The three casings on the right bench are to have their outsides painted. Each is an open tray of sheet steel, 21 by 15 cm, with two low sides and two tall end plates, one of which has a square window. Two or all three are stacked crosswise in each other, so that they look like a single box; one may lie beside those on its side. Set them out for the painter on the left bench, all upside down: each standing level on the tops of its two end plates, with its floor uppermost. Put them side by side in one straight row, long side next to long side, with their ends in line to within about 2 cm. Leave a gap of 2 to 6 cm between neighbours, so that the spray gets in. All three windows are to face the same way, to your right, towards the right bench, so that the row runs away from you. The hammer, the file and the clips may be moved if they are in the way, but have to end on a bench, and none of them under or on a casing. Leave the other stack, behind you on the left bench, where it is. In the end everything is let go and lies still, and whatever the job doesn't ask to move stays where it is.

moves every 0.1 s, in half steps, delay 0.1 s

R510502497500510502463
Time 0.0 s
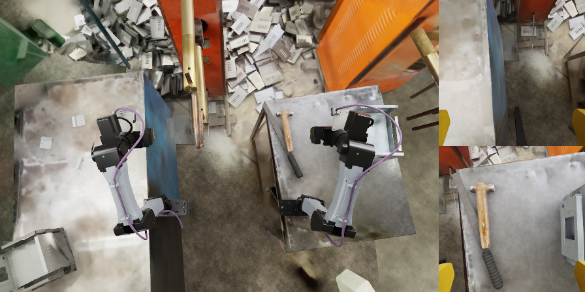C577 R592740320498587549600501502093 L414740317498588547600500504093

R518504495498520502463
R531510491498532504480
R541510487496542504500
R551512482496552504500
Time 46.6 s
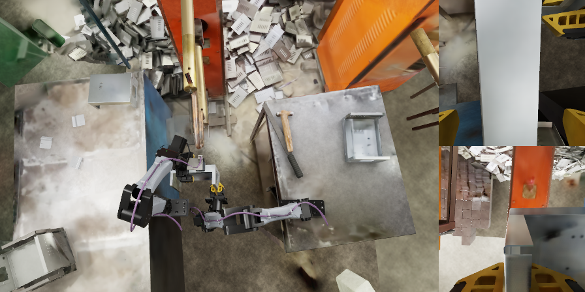C577 R486830277501531595400508499011 L459810291535593488502487401078

L499522492
L499522492
L500518494
L500510498
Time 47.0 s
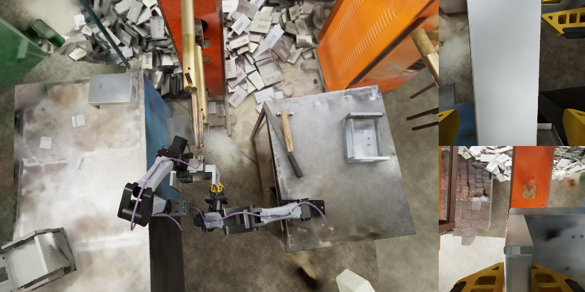C577 R486830277501531595400508499011 L459812290535593487502486401078

L500504500
hold
hold
hold
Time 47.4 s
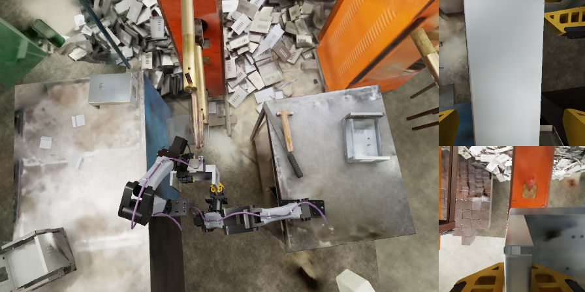C577 R486830277501531595400508499011 L459813290535593487502486401078

hold
L500500498498500500460
L500500500498500500460
L500500500498500500460
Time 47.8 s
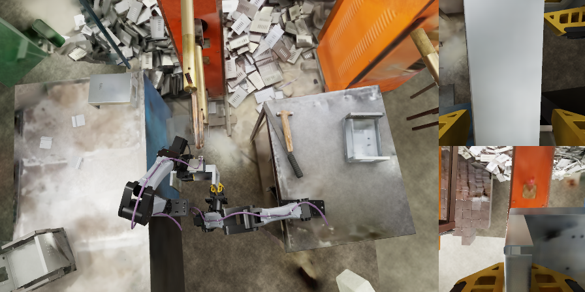C577 R486830277501531595400508499011 L459813290535593487502486401050

L498500500500502500460
L498498496498502500467
L498498496498500500467
L498498496498500500467
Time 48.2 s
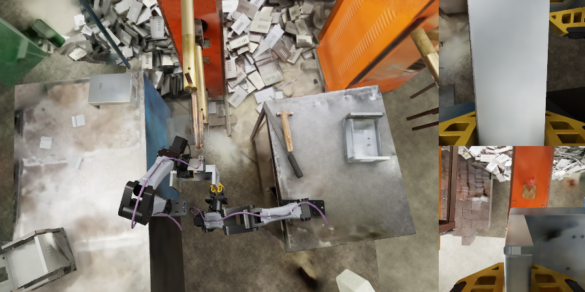C577 R486830277501531595400508499011 L459813290535593487502486401033

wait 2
R500500500500500500540 L500498496
R500500500500500500540 L500498496
R502504500498500498535
R518528499493502489508
R526542500493502485500
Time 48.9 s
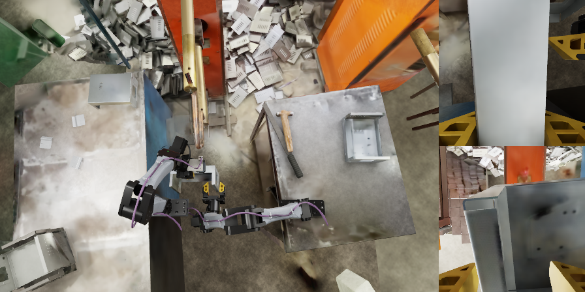C577 R482824277497528596400500497054 L459814289535593486502484401033

R528542500493502483500 L502498504
R528540500493502483500 L502498504
R524536500495502484500 L502498504
R527522484495504484500 L502498504
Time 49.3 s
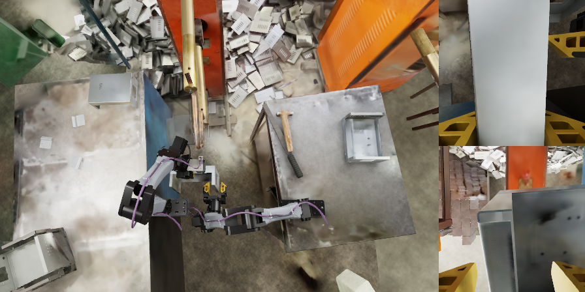C577 R483826277499530595400502498056 L459814289535593486502484401033

R534510469497506486500 L502498504
R528488450496510498500 L502498504
R517470434497510510500 L502498504
R511468441499510514500 L502498504
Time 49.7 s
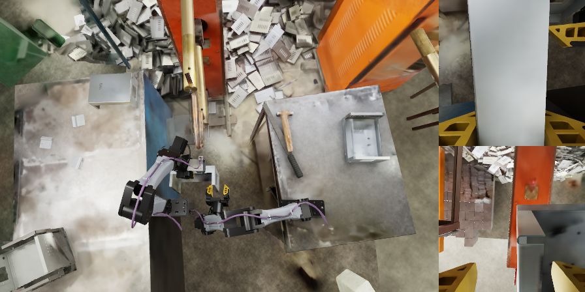C577 R487829273502533594400506500056 L459814289535593486502484401033

R521464458499514518500 L500498504
R528466476501516518500 L500498504
R527468484501516516500 L502498504
R523464486501514518500 L502498502
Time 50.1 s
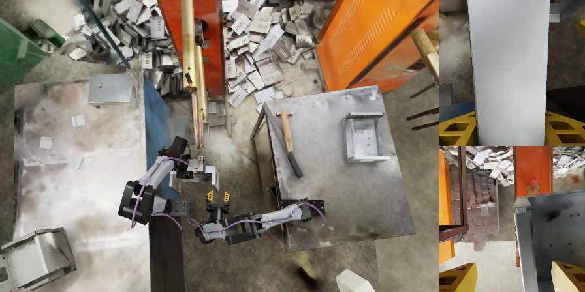C577 R488826266504534594400496505056 L459814289535593486502484401033

R521460486501512518500 L502498504
R517458489501512518500 L500498504
R517456491499510516500 L502498504
R515452491499510518500 L502498504
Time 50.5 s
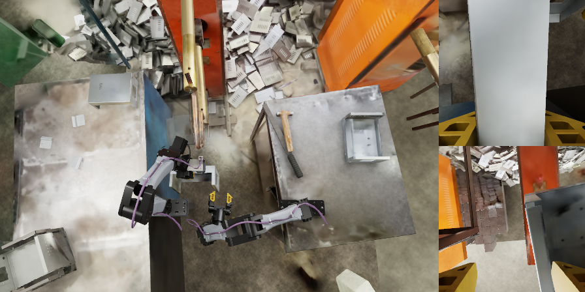C577 R491825265506534594401489511056 L459814289535593486502484401033

R515448491499510518500 L502498502
R511446491500510520500 L500498504
R507450491501508514500 L500498504
R505454494501506510500 L502498504
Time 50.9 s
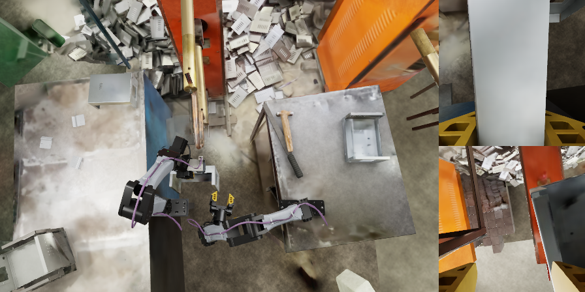C577 R493823265508535593403482515056 L459814289535593486502484401033

R504460494500502506500 L502498502
R501460492
R499460492
R499460492500502506500
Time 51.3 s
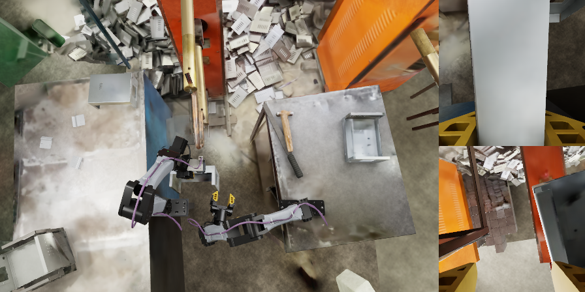C577 R494823265509535593403481516056 L459814289535593486502484401033

R500464494
R500476498
R502490500
hold
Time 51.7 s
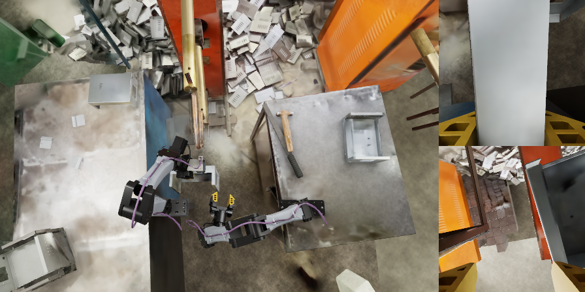C577 R494818264509535593404479517056 L459814289535593486502484401033

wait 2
R496502500
R496502498
R496502498
R498502500
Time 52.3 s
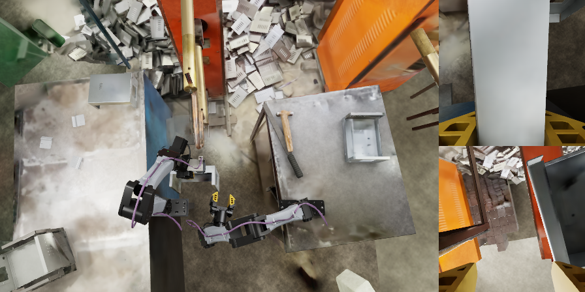C577 R494818264509535593404479517056 L459814289535593486502484401033

hold
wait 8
R508498499501506508500 L496492504504502502490
R516492501499512518500 L491486507506504502490
R528480502500520528500 L483476513512504503490
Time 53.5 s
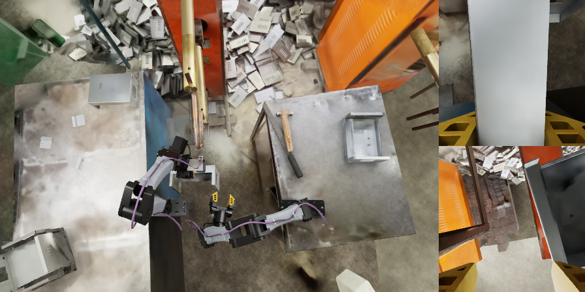C577 R494818264509536593404477518056 L459813290535593487501486401033

R539470505501526536500 L473470514514506505490
R543454509501532542500 L463466515517504509490
R547446512502536546500 L457464516519504511490
R550446520504538548500 L453464516519504512490
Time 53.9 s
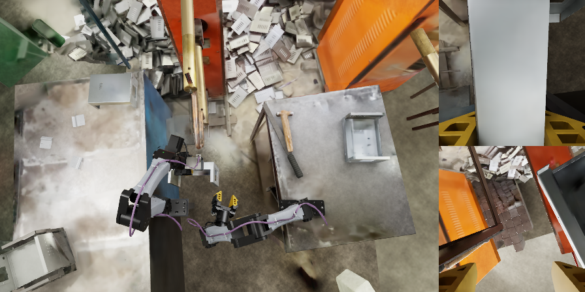C577 R498815264513537592412462528056 L457807294537593497500497400033

R554448526504540546500 L451464518521504512490
R555450536506542544500 L449464518521502514490
R555452540506544544500 L449462520523502514490
R558452543507544542500 L450462522523502514490
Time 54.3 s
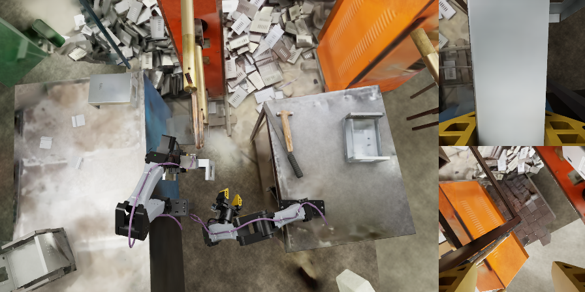C577 R505808267520540589428444541056 L452800297536593508499509400033

R558452543507546542500 L450462524525500514490
R560452547507546540500 L450462526525500514490
R560454549507546538500 L448462528527500514490
R564456551509546535500 L448462530529498514490
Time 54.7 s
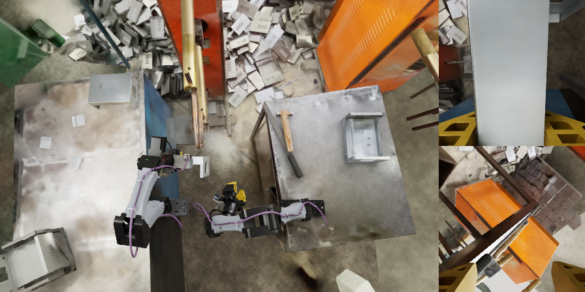C577 R512801273530543585451430552056 L447793300535592520500521402033

R564456551509546535500 L449462534531498514490
R568458551511548533500 L449460536531498514490
R568458551511548533500 L449458540531498514490
R572462550511548531500 L450458546533498513490
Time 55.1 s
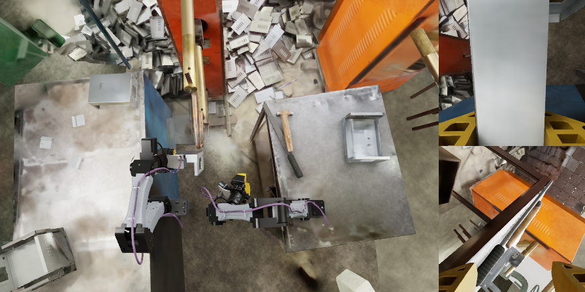C577 R520795281541546579477422558056 L440788302532590531502532405033

R574464550511548531500 L450456548535498511490
R578464550512548529500 L450454552537498511490
R578466548512548529500 L451450558541498509490
R580468544512548527500 L449448566545498508490
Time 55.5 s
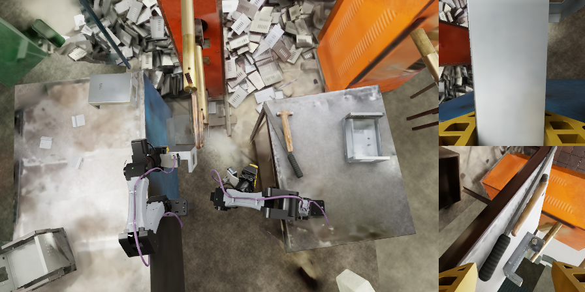C577 R531790289551550570504418557056 L433784305528587540504541409033

R582470542512548527500 L448444572549498510490
R583474537512548525500 L444444577549498510490
R583476535514550525500 L442442579551500512490
R583478529514550525500 L438444581551500512490
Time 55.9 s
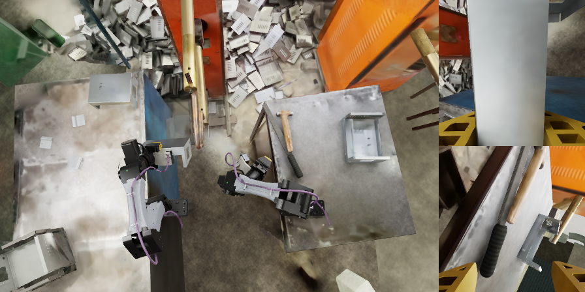C577 R542785296559555559529417548056 L427781309526582551507552415033

R582480527514550525500 L434444582551500512490
R584482521514550523500 L433448584551500512490
R584484519514550523500 L428454582549500512490
R582488515516548523500 L424456580549500512490
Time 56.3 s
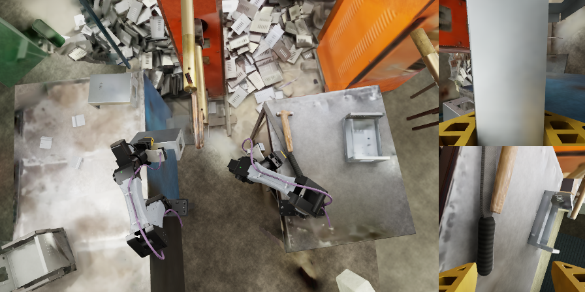C577 R555782301566559546549420533056 L419777316524573564510564424033

R581490513516548523500 L422460577549502512490
R577492510518548523500 L420464573549502512490
R573494510518550525500 L421466569549504514490
R569498508518550525500 L421470563549504514490
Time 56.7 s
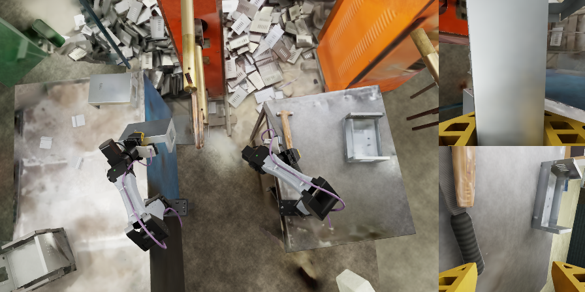C577 R568779303570564532563424514056 L408775322522563574513574433033

R567500509520550526500 L420476557549506514490
R563500507522550526500 L420482549549506514490
R559502507522548526500 L419484543547506516490
R555502508524548524500 L423484536547508516490
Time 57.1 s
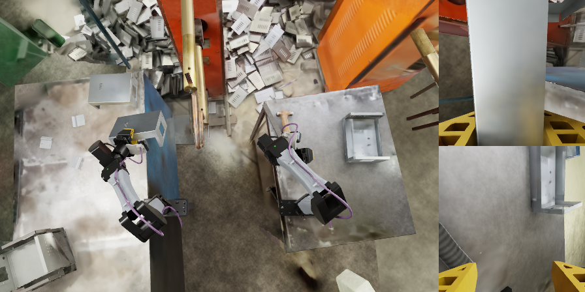C577 R580777303570569518571430491056 L397775327521552583515582445033

R553504510524548524500 L422484532548508518490
R551504512526550526500 L426490524548510518490
R549502514528550526500 L429494516548510520490
R548500518530550526500 L432498508546510520490
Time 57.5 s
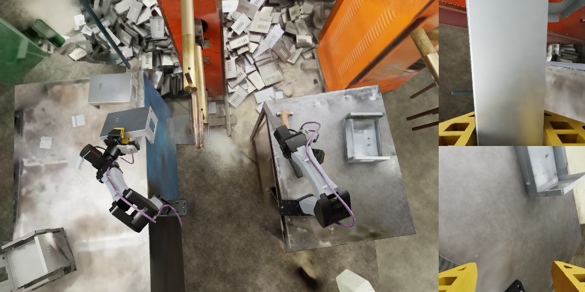C577 R590777302566575504572439468056 L386777329520540590516589457033

R546496522532548525500 L436498501546512520490
R546494528534548525500 L439502495544512523490
R547492532536548525500 L443506489544512523490
R547492534536546525500 L451510484540512523490
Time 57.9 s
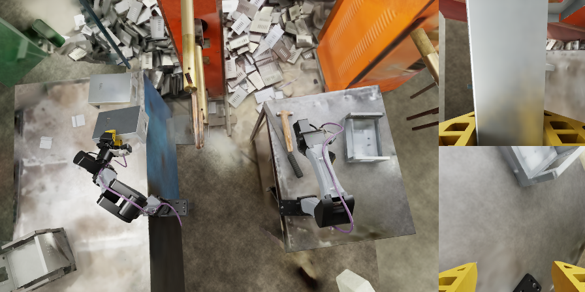C577 R599777301557582494567449446056 L375780328520527594515594470033

R549494536538546525500 L454512480538514523490
R553494538538546523500 L460512479534512521490
R555494540538546523500 L462514481532512521490
R560494541538546521500 L463514485528512522490
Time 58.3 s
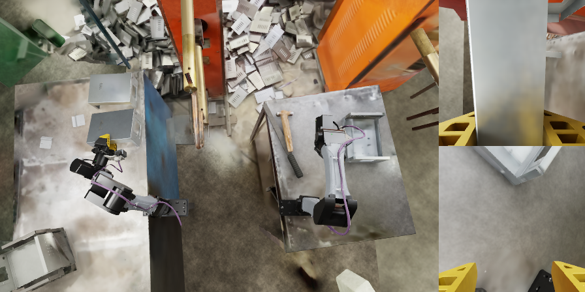C577 R608777302545588489554463425056 L367785325521515597511598483033

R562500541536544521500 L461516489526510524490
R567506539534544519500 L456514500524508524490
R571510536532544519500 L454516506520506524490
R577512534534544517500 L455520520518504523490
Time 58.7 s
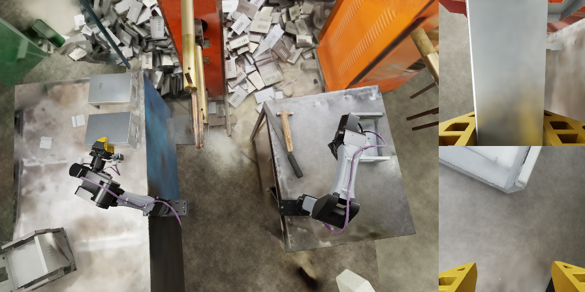C577 R617776302533594490537477410056 L361791324524507597508599491033

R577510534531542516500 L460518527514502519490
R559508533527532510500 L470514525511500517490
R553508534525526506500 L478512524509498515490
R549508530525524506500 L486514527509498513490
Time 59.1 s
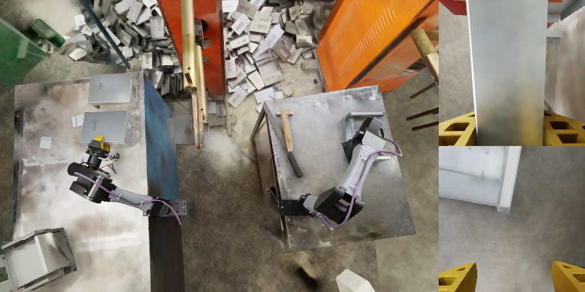C577 R626778301523597491519487403056 L355794327526503597504600496033

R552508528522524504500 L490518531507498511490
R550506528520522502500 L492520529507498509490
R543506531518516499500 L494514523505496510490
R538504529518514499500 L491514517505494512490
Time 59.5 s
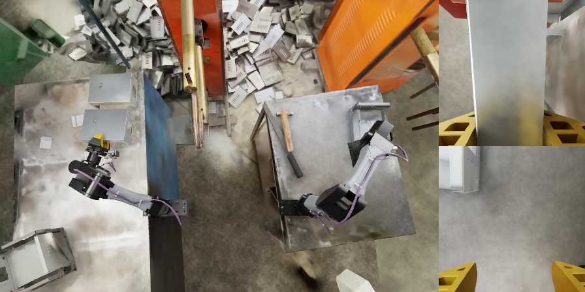C577 R630779301517598493510491401056 L354796330528502596503600497033

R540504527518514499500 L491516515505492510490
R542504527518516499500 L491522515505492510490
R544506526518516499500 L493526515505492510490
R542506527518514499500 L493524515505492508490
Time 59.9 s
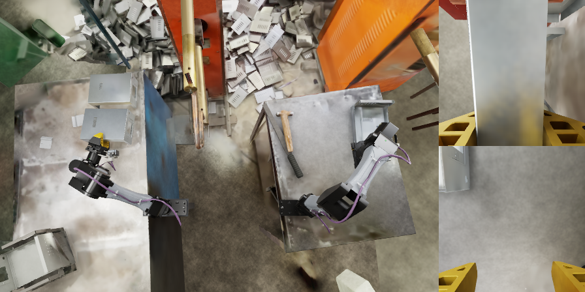C577 R632780300514599495505494400056 L354797331529501596502600498033

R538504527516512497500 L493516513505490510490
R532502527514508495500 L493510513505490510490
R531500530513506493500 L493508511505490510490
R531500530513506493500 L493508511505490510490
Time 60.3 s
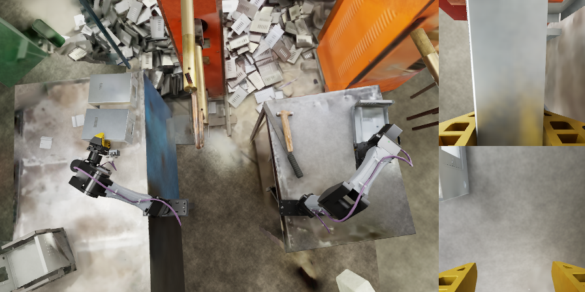C577 R634780300513599496501496400056 L354798331529501596502600498033

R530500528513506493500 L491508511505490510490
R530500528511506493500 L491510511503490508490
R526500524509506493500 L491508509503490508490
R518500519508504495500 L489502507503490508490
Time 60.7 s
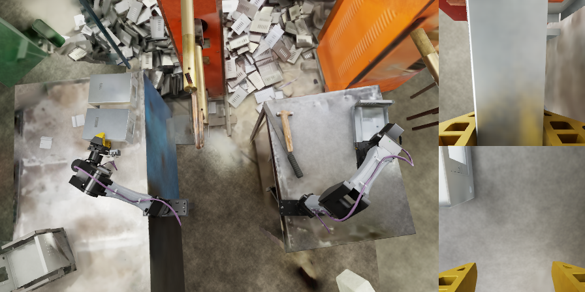C577 R636780302514599498500498400056 L354800332529501596502600498033

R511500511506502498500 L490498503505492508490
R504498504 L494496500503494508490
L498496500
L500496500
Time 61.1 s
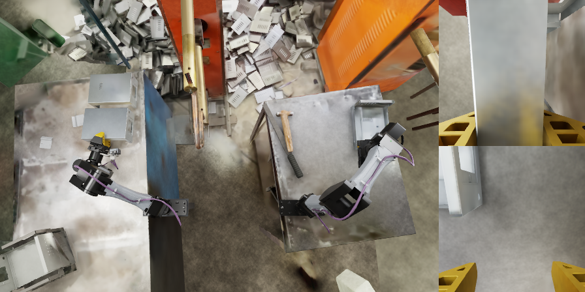C577 R637781303515599501498501400056 L353800333525501597500600499033

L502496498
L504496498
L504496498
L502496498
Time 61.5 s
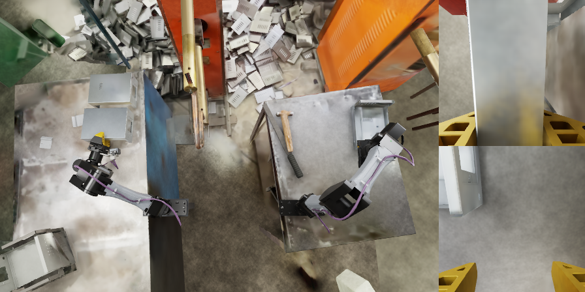C577 R637780303515599501498501400056 L353800333525501597498600499033

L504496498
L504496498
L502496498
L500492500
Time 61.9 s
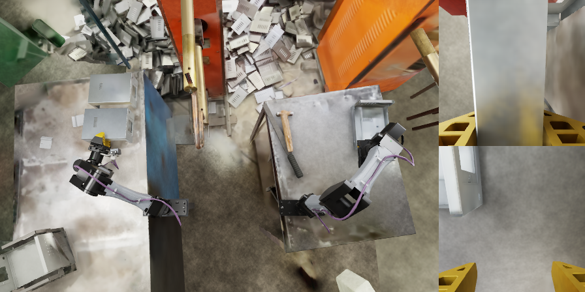C577 R637780303515599501498501400056 L353801333525501597499600499033

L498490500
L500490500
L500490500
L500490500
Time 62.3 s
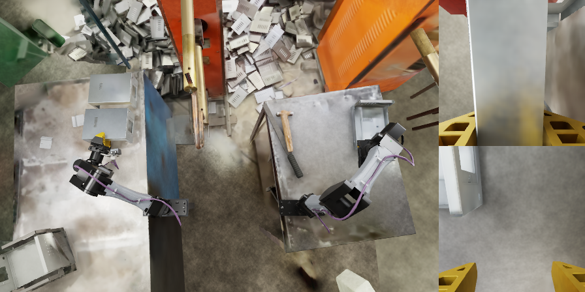C577 R637780303515599501498501400056 L353801333525502597500600498033

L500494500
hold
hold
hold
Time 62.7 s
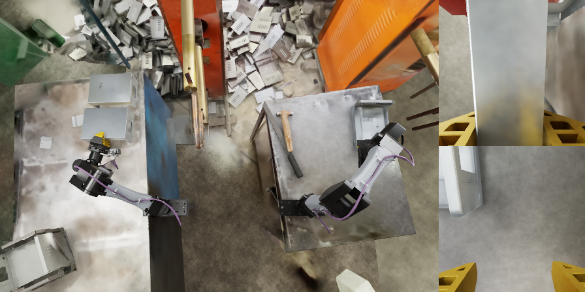C577 R637780303515599501498501400056 L353800333525501597499600499033

R511498513 L502508500500504500490
R520498524 L502516500
R531500542 L502524500
R536508545 L502534502500506500490
R538514551 L502540502
